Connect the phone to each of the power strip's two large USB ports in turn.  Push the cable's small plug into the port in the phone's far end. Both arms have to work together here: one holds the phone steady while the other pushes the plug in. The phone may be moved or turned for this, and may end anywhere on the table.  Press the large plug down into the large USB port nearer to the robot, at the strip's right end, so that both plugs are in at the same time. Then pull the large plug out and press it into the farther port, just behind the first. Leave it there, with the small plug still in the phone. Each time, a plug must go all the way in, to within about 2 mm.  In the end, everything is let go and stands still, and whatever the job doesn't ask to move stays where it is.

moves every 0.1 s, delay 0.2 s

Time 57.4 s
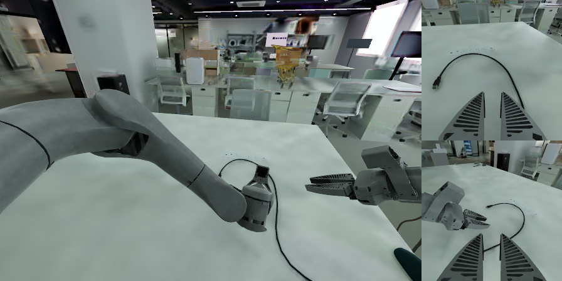C530 R581597355442557558570499571035e625572227 L550629379529561573593499464034e462521321 E500530

B508503520
B509503520
B509503520
B509503519
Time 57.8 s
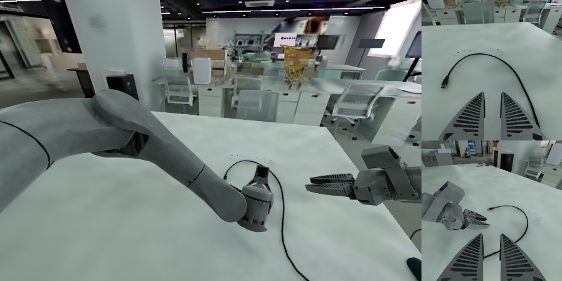C530 R581600353442557557570499572035e626575225 L550632377529561573593499464034e463524319 E500530

B509503519
B508503519
B508503519
B508503520
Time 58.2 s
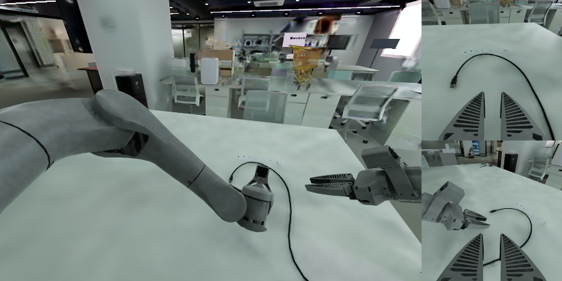C530 R581600354441557557570499572035e626575226 L550632378528561574593499464034e462524319 E500530

B508503520
B508503520
B509503519
B509502519
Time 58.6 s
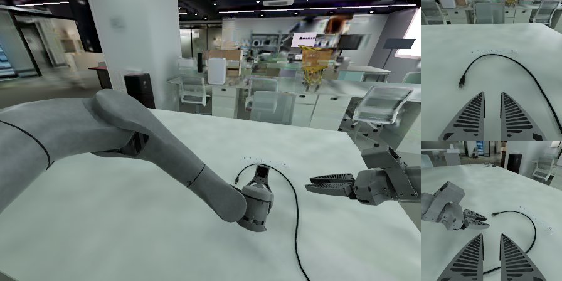C530 R581602352442557558570499571035e624576224 L550634376529561573593499463034e462526318 E500530

B509502519
B509502519
B508503520
B508503520
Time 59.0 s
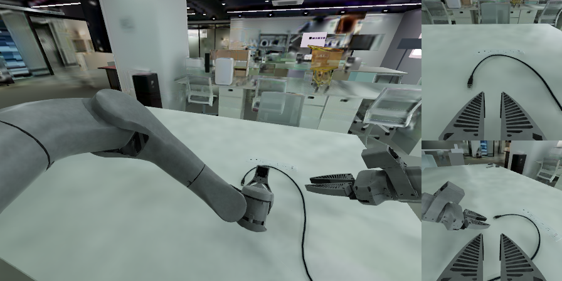C530 R580602353442557558570499571035e624576225 L549634377529561573593499464034e462526318 E500530

B508503520
B508503519
B509502519
B507502513
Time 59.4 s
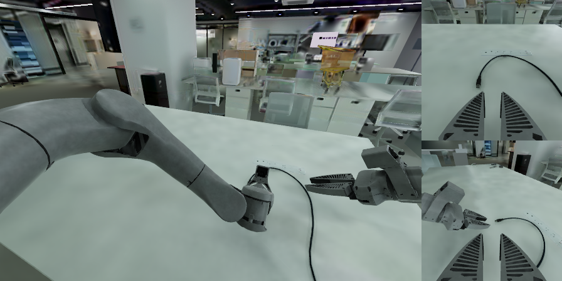C530 R581600354442557557570499572035e625574226 L550632378529561573593499464034e463524320 E500530

B506501508
hold
hold
hold
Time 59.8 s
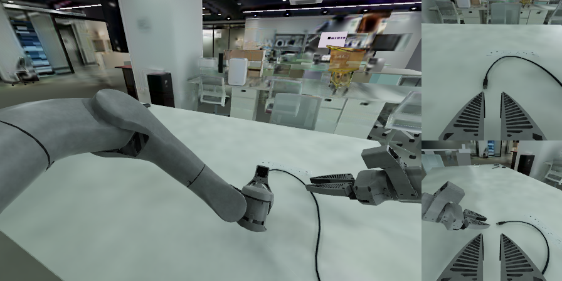C530 R575599354443557559571499570035e616573225 L544631379530561573593499462034e456523322 E500530

hold
L501508513
L501516525
L498522530500501501500
L499523529e511509498
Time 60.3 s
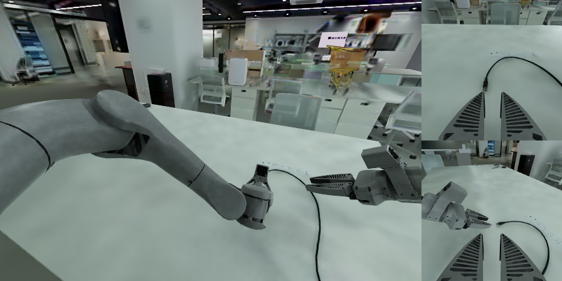C530 R575599354443557559571499570035e616573225 L545632382531561573592499462034e456523322 E500530

L499523529e512510498
L503519530500501500500
L500513517
L498507504
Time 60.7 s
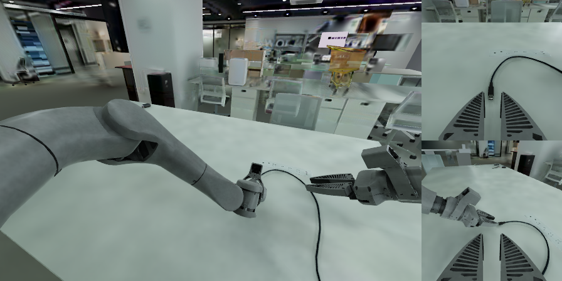C530 R575599354443557559571499570035e616573225 L545641396532561572591500460034e459527322 E500530

L500503499
L500502499
L500502500
L500502500
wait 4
L502505503
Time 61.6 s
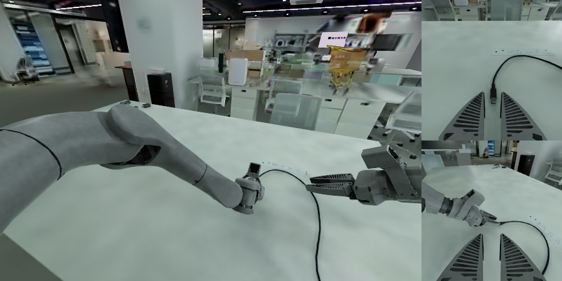C530 R575599354443557559571499570035e616573225 L545642397532562572592500460034e460529321 E500530

L503509506
L503509506
L503508504
L502506503
L501505503
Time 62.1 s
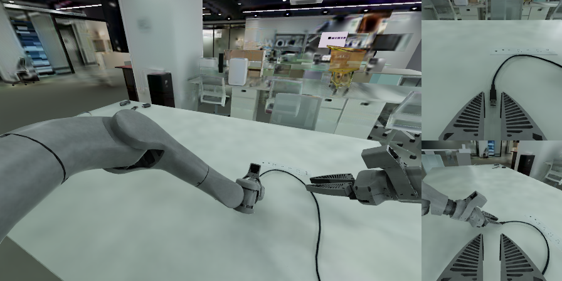C530 R575599354443557559571499570035e616573225 L546645400532561572592500460034e461532321 E500530

L501504503
L501503503
L501503502
L501503502
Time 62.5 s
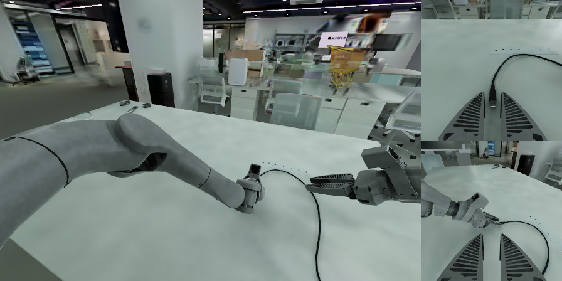C530 R575599354443557559571499570035e616573225 L547646401532562572592500460034e462533321 E500530

L501502501
L500501501
hold
hold
